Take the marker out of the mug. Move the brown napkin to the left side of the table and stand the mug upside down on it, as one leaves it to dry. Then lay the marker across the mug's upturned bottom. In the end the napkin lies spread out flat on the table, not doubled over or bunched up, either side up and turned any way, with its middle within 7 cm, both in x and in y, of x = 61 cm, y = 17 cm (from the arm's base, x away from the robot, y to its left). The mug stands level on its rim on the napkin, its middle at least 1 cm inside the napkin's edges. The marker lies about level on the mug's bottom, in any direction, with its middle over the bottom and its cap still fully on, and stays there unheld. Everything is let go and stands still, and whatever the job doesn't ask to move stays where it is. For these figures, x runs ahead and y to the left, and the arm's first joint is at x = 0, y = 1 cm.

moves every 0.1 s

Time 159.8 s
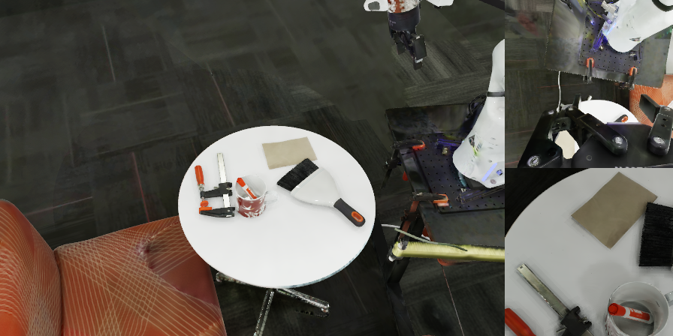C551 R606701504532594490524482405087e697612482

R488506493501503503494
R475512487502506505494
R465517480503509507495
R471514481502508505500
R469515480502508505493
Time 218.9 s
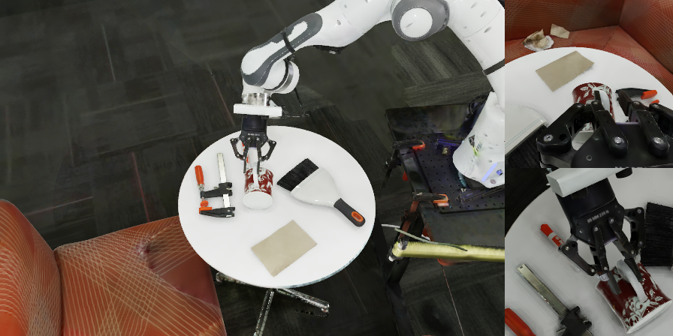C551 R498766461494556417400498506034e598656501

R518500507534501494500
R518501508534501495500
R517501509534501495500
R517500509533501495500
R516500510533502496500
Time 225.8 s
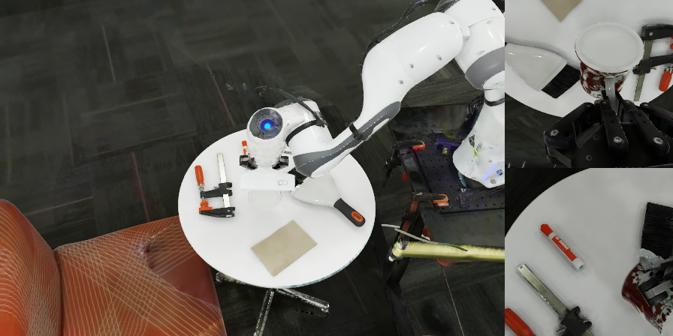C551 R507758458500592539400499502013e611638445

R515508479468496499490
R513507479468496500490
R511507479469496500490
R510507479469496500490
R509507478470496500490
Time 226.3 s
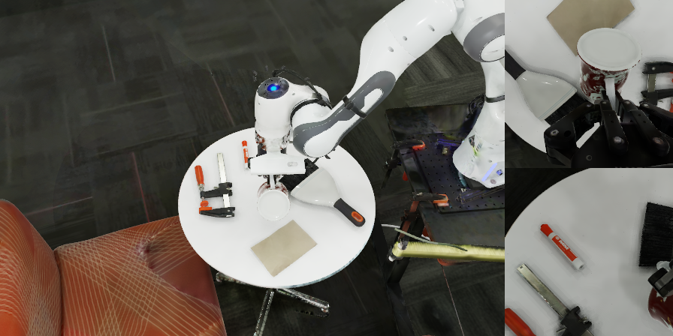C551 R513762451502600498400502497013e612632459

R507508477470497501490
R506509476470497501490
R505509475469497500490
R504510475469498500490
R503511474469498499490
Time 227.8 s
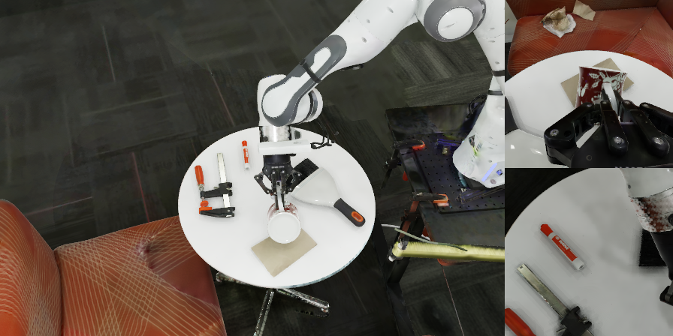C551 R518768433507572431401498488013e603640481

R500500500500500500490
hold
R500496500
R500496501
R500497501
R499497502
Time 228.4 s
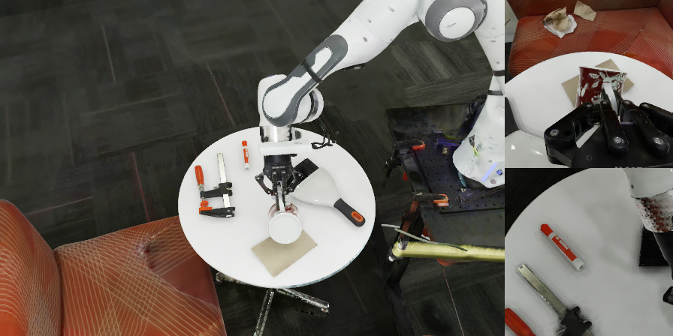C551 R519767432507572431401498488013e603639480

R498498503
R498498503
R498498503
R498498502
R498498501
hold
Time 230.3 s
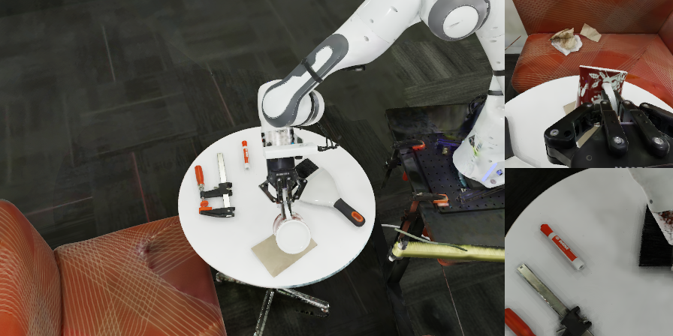C551 R522762420512563423402494480013e603639479

R492506485490499502490
R490505487491499502490
R490505487491499502490
R490505487491499502490
R491506487491500502490
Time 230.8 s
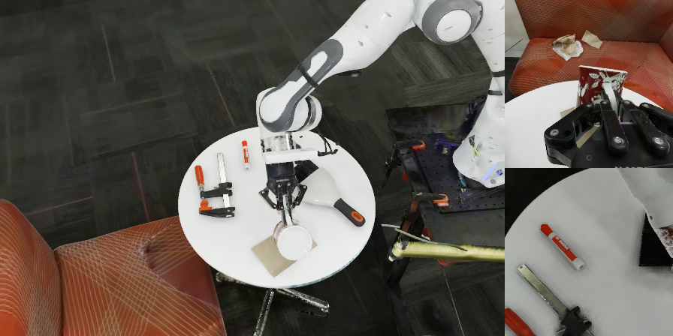C551 R523763417513558420403492478013e601642480

R491506487492500502490
R491505488492500501490
R491503490493500501490
R490502493494501501490
R490501495494501501490
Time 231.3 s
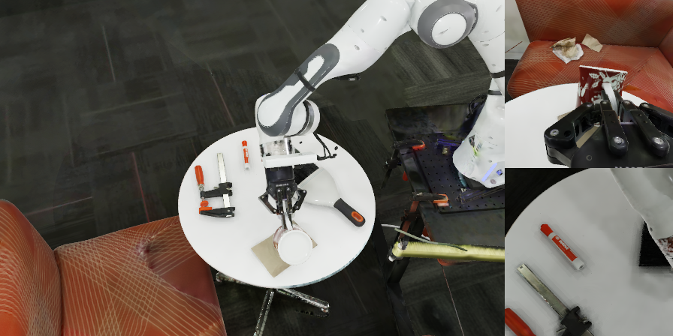C551 R523765414514556418403491477013e599645480

R491500495495501501490
R491500496495501501490
R492500496495501501490
R493501497496501501490
R495502498497501501490
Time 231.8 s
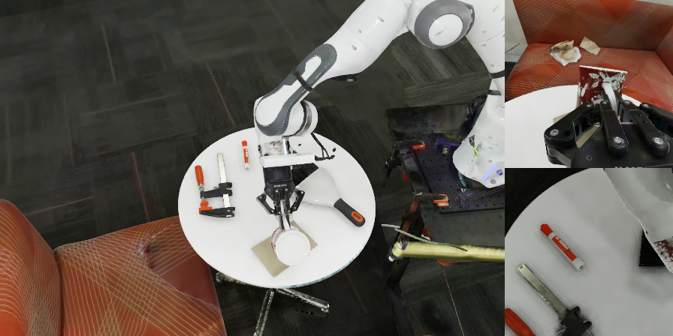C551 R521765414513554417403489478013e598646481

R497501499
hold
hold
R501498499
R502499499
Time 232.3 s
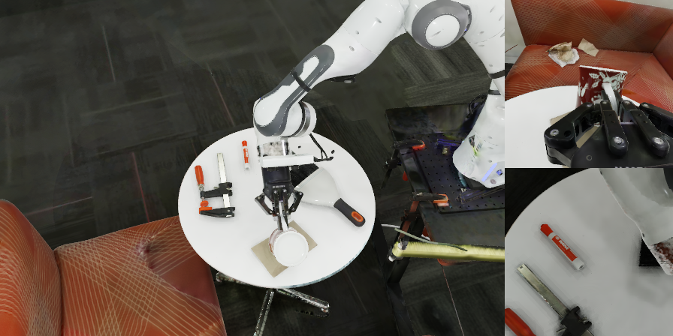C551 R520765413513552415403488478013e598648482

R502500500
R502500501
R502500501
R502500501
R502500501
R502500501
R502504501
R502508501
R502512501
R501516501
R499517504
R497518507
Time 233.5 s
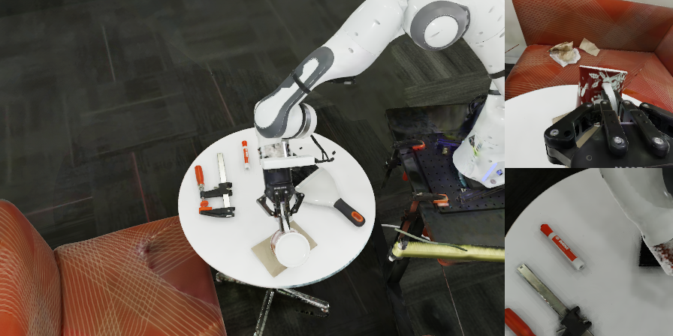C551 R521767414513552415403489478013e597648482

R494518512
R492517515
R489518518
R489520521
R488524524
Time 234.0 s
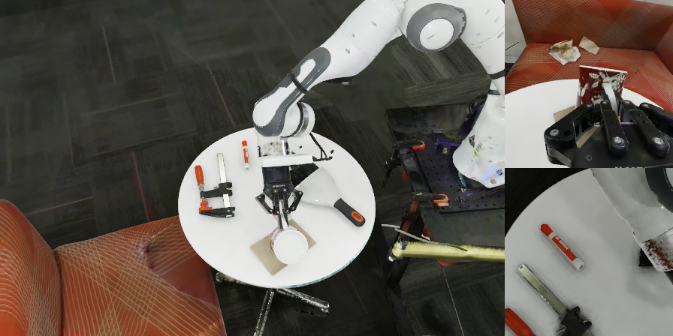C551 R520769417513551415403489479013e596651483

R489529525
R489534526
R491535524
R493532519
R495531515502498500490
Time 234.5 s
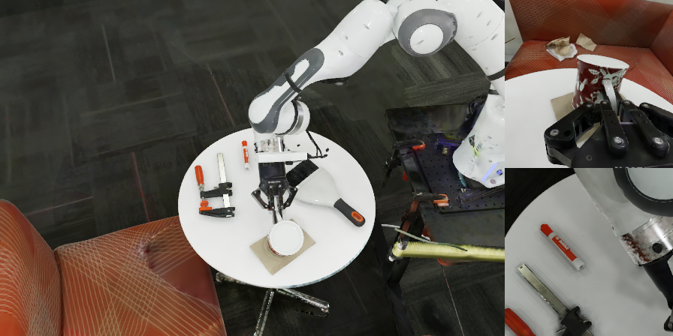C551 R517774424511550414402488481013e594655486

R497529512503497500490
R497530512504497500490
R497531513504497501490
R497533513505498501490
R496534514505498501490
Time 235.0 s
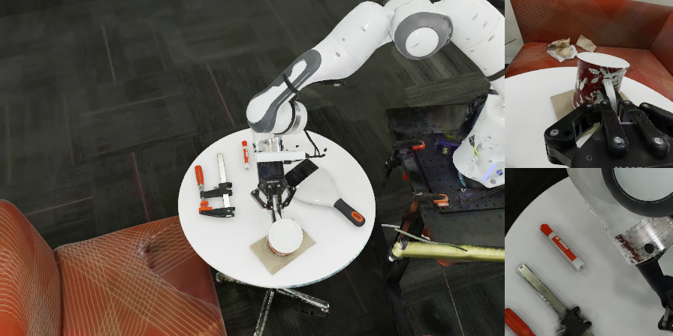C551 R516775425511548413402489481012e593657487

R497533513505498501490
R497533512505497501490
R497533511505497501490
R498532510505497501490
R498530508505498501490
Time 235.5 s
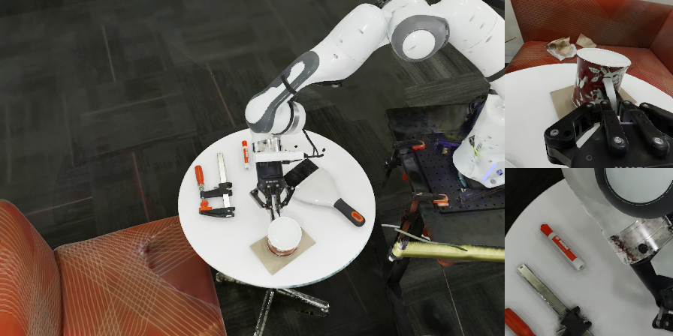C551 R516777427511548413402489481012e593659487

R499528507505498501490
R499527506505498501490
R500526505505497501490
R500525505505497501490
R500523504505498501490
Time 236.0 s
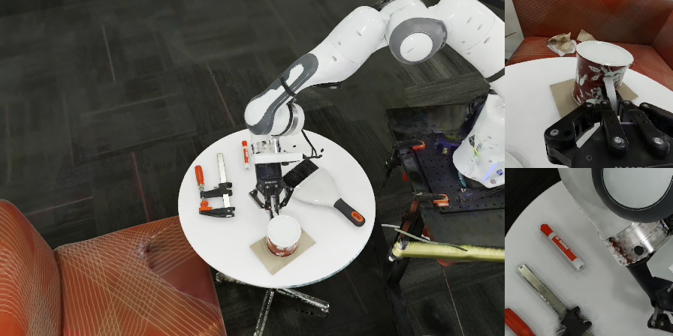C551 R515781429512551415403489480012e592661488

R501516501503499500490
R501507498
R500499497
R500496498
R500496499
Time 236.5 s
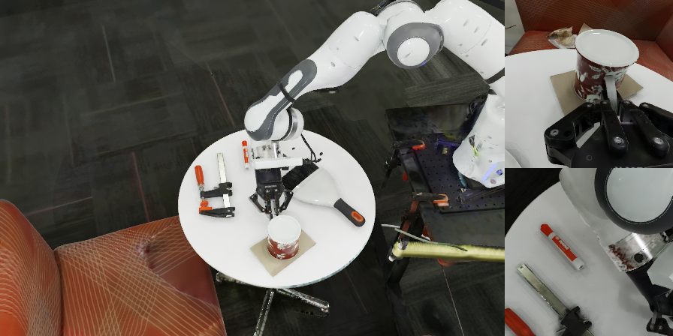C551 R515785428513552416403488478012e591664487

R500496500
R500496501
R500496501
R500496501
R500496501
R500496501
R500496501
R500496501500500500531
R500496501500500500531
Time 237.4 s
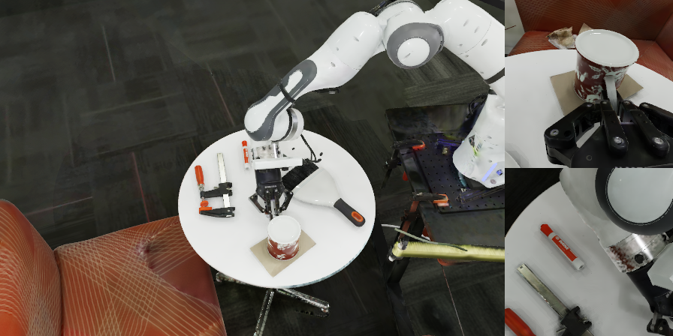C551 R515785428513553416403489478012e591664487

R500496501500500500531
R501497501500500500522
R502499501500500500513
R503500500499500500505
R503501500
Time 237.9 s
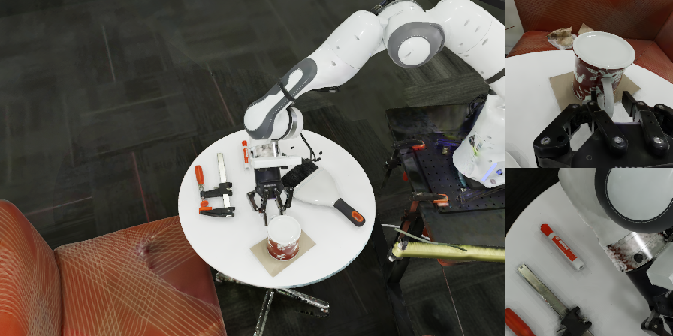C551 R515784428513553416403489479043e591663487

R503501500
hold
hold
hold
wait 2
R497483514
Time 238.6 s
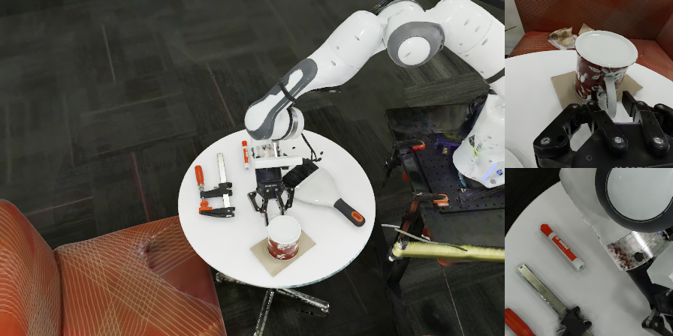C551 R516784429513553416403490479043e591663487

R495467529500500501500
R492465542505501501500
R491469550510501500500
R495478547513501499500
R495489544517502498500
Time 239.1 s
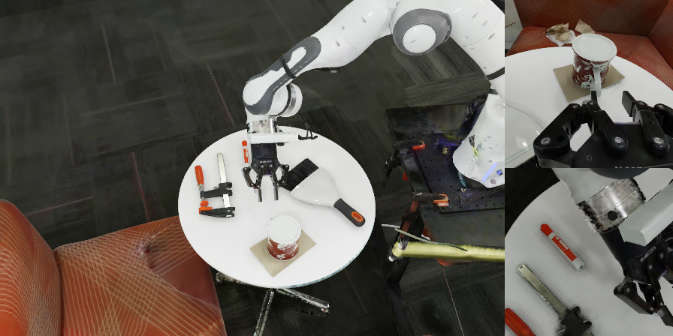C551 R511773444509558419403488481043e595656490

R494498543520503497500
R495504534519502497500
R492507535521503498500
R490508538523504498500
R491508533520503498500
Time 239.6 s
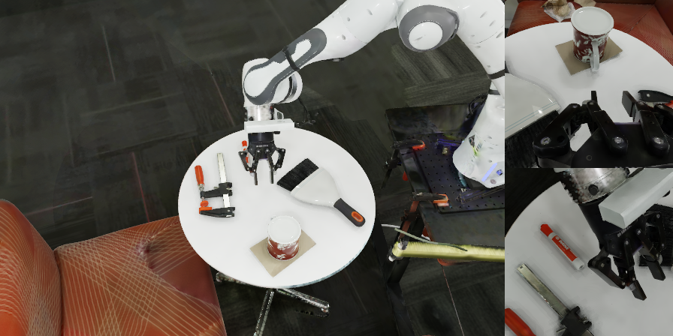C551 R507773458507573432402493482043e597651488

R490506536521504499500
R488506540522504499500
R489506534520504499500
R488505537521504499500
R486505540522504499500
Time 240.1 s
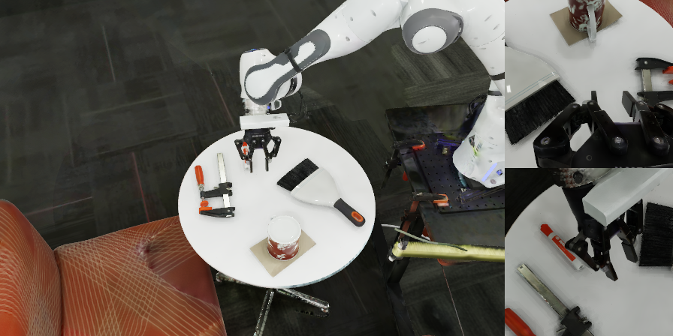C551 R504774470504585447401496485043e597649484

R487504534519503499500
R485504536520504500500
R482504540522504500500
R483504534519503500500
R481503534519503500500
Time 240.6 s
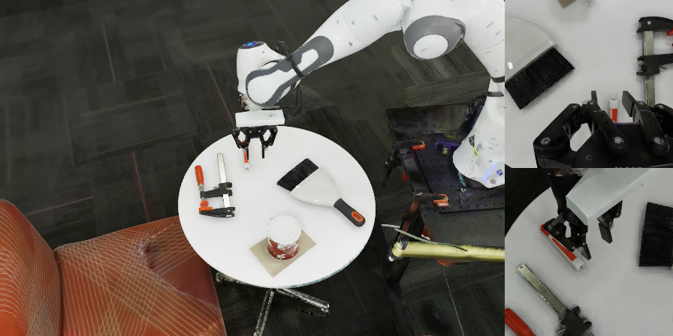C551 R501775484503595467401499490043e597648480

R480504534519503501500
R480506534519503501500
R482507524514502501500
R482509520513502500500
R482509519512502500500
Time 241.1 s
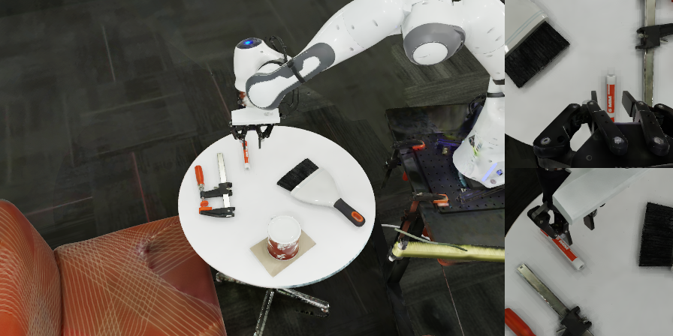C551 R499774494502598483400501493043e597649477

R482508519512501501500
R483508517511501501500
R484507514510501501500
R484507513509501501500
R484506512509500501500
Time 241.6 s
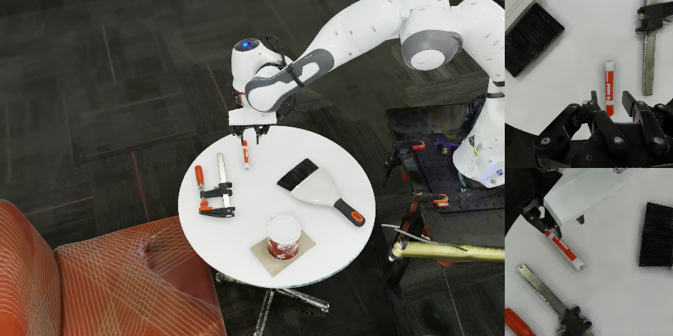C551 R497775500502600492400501496043e596650475

R484506512509500501500
R484506511508500501500
R485506507507500501500
R486506505506499501500
R487506503505499501500
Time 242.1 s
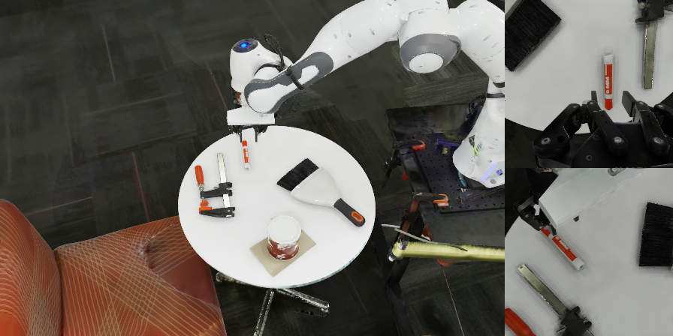C551 R496775503502600496400502497043e595652474

R487505502505499501500
R487505502505499501500
R487505502505499501500
R489505501504499501500
R493505501
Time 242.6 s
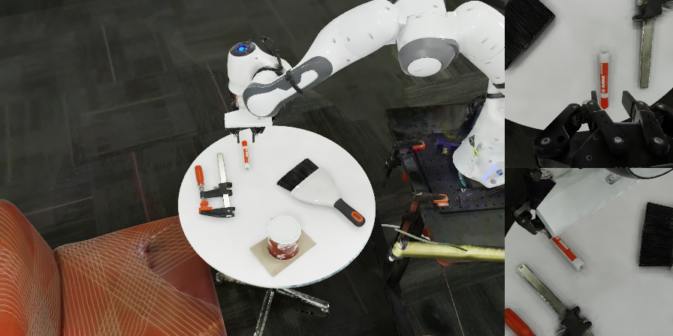C551 R493776503501600499400501496043e594653474

R496503501
R499500502
R500498501
R501498501
R502498499
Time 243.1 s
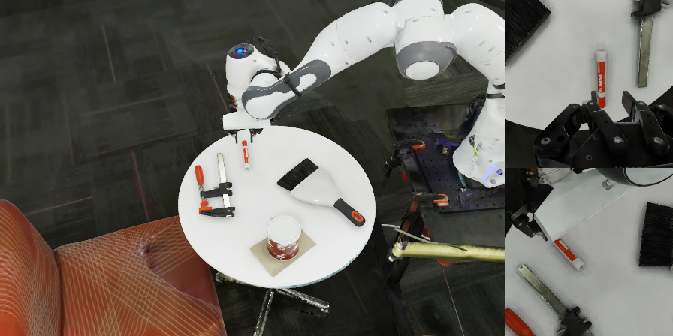C551 R492777504500600501400501496043e594655473

R502499499
R502499499
R502499499
R502499499
R502499499
R502499499
R504512497499498500500
R506522496499496500500
R507530496499494500500
R504526498499494500500
R501525500499495501500
R499521501500496501500
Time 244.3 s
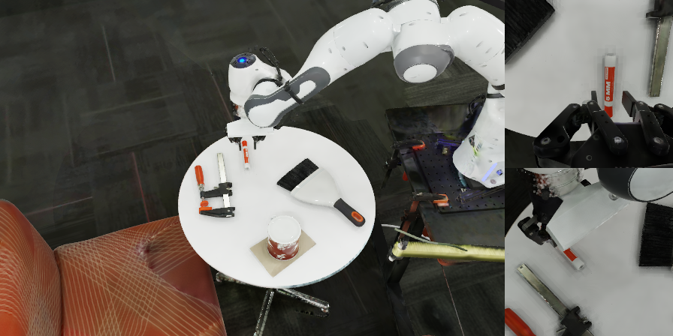C551 R495784502502600500400502493043e593657473

R497519500499497502500
R496518500499497502500
R496515500499497502500
R495514500499497501500
R495514500499497501500
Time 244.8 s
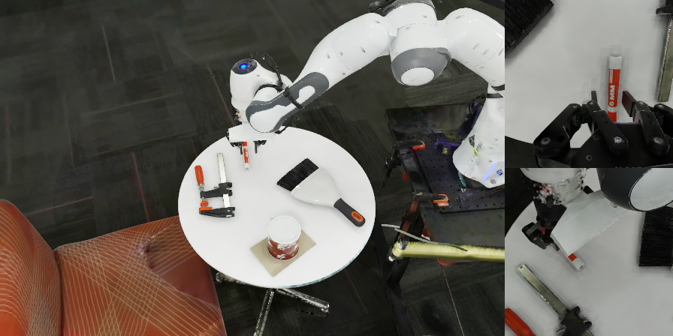C551 R496789503502600501400502492043e592660474

R494513500499497502500
R493513500499497502500
R493512500499498502500
R493510500499498502492
R493507500499498502492
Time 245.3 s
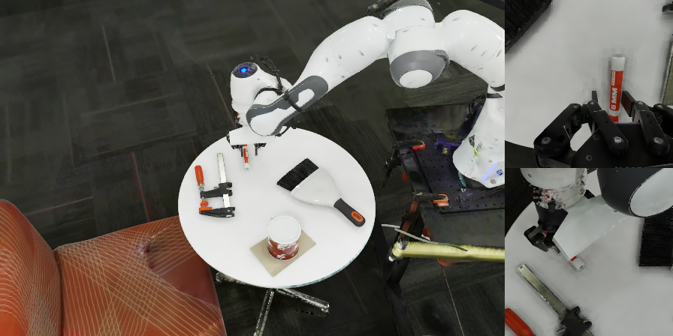C551 R496792503502600501400502492038e591661474

R493506500499498502494
R493505499498498502500
R493505499498498502500
R494505500
R495504500
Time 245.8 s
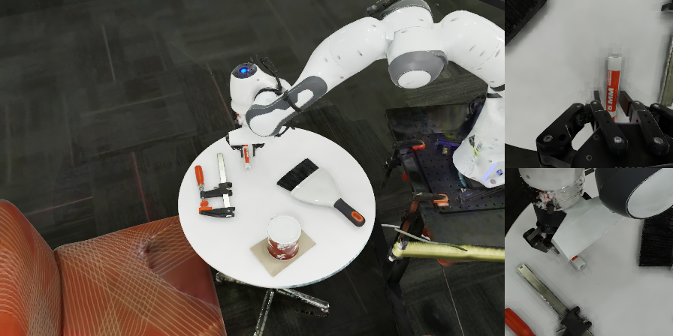C551 R495792503501600501400501491035e591662474

R497502499
R498501498
R499499498
hold
hold
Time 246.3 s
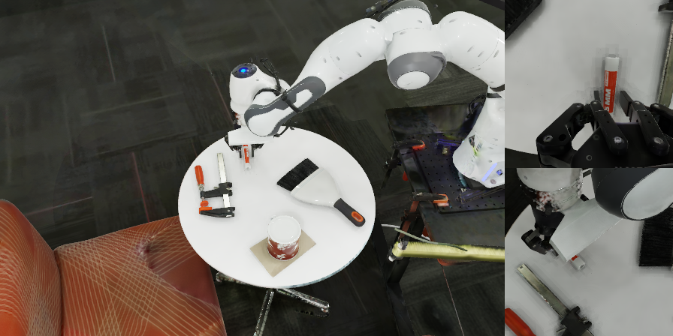C551 R494793503500600499400500490035e590663475

hold
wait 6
R502500500501500499464
R502500500501500499464
R502500500501500499466
R502500500501500499476
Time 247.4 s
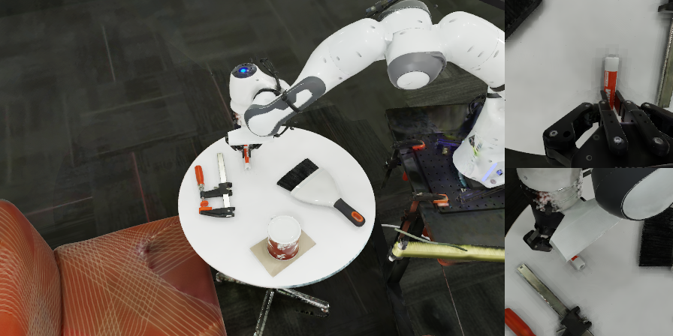C551 R494793502500600499401500490016e590663475

R502500500501500499483
R502500500501500499483
R502500501501500499483
R502500501
R502500502
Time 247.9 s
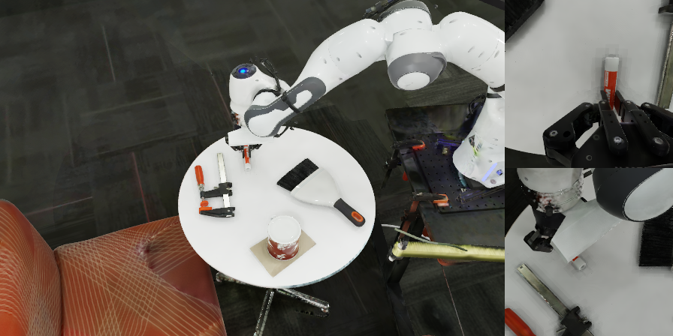C551 R494793502501600500401500490016e590663474

R501500502
hold
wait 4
R501481497
R502462494
R508451476
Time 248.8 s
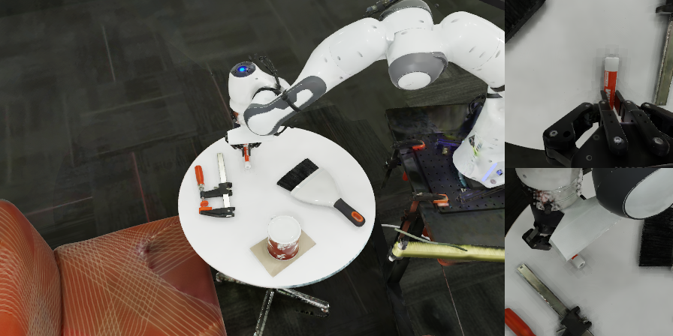C551 R494791503501600501401501490016e591663474

R515445458
R521451449
R524460448
R526467453
R522478470
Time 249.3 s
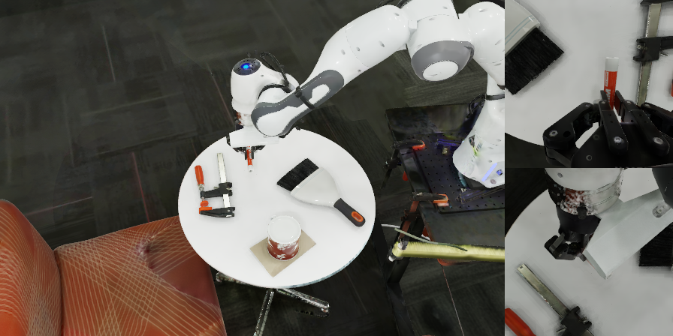C551 R497775484501600500401501489016e598649465

R520479473
R519478472
R519474466
R515478472
R516477468
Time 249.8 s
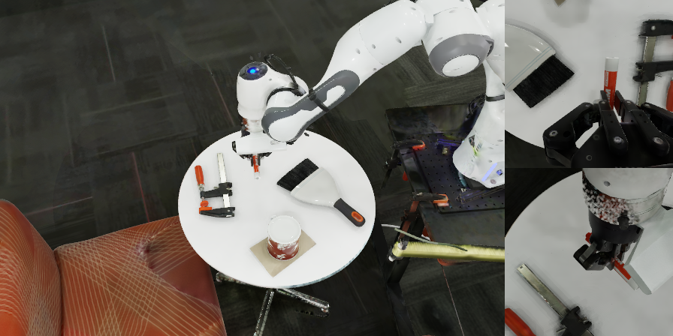C551 R501770474501600501401501490016e602643461

R517478467
R519477462
R516481471
R517482468
R517484466
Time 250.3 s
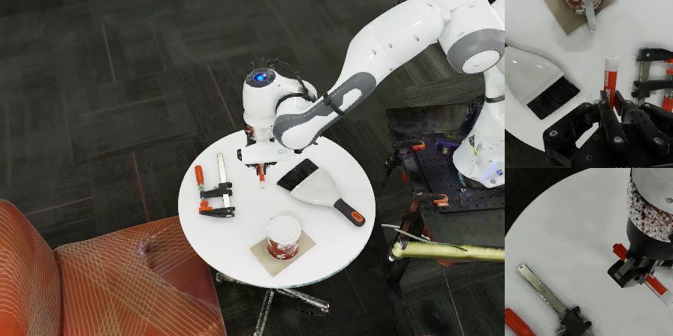C551 R506764460501600501401501490016e608637456

R519485461
R515487470
R516489468
R516491466
R518492461
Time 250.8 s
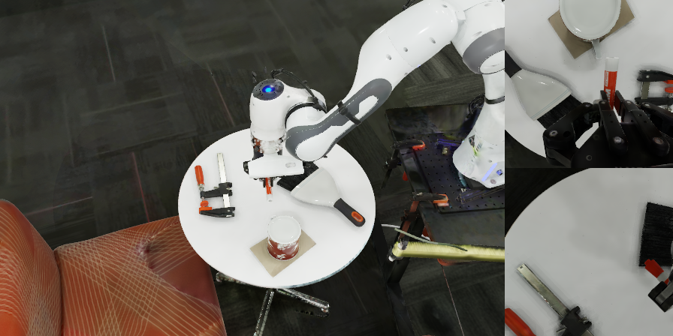C551 R511762447502600501401502490016e612634452

R514493469
R514493466
R514493464
R516493459
R513494467
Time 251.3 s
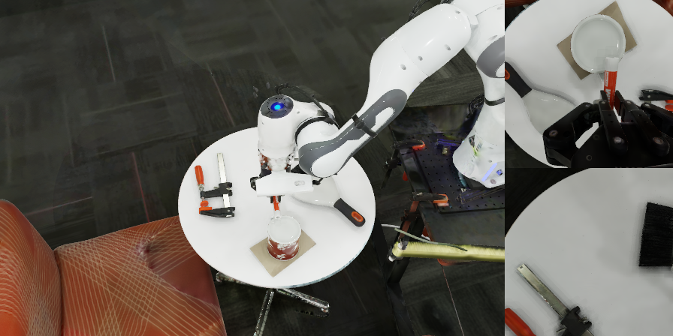C551 R515762433502600501401502490016e615633447

R513495465
R513496466
R512497465
R511497468
R508502476
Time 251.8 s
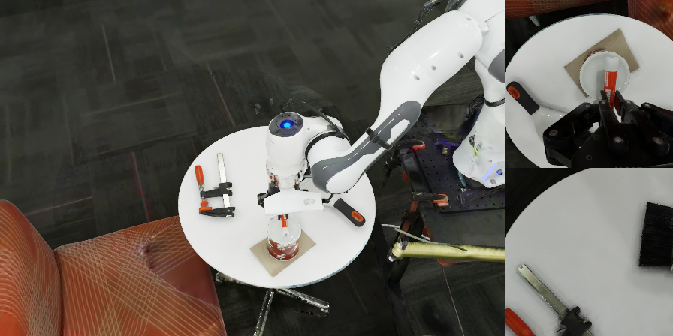C551 R520762421503600501401503490016e617633444

R505507484
R503510490
R501512493
R499510494
R498510494
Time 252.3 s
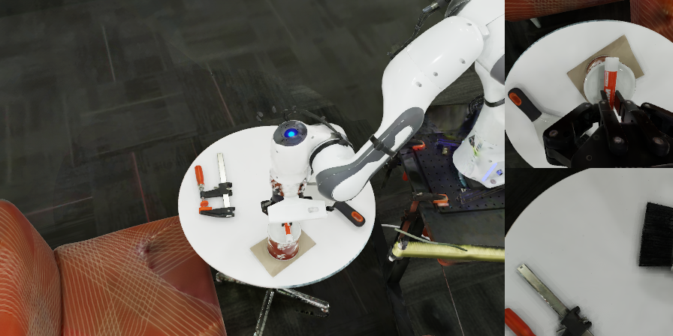C551 R522765419503600502401503490016e617634442

R497510494498500503490
R497510495498500502490
R497509495498500502490
R497508495498501502490
R496506494497501502490
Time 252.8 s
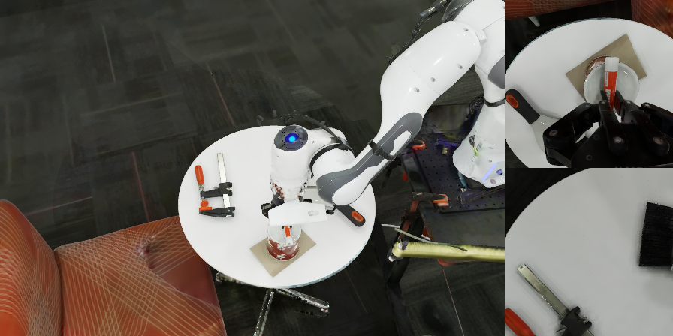C551 R522768419502600502401503490016e616635441

R497504494497501502490
R497502494497500502490
R497501494497500502490
R497501494497500502490
R497501494497500502490
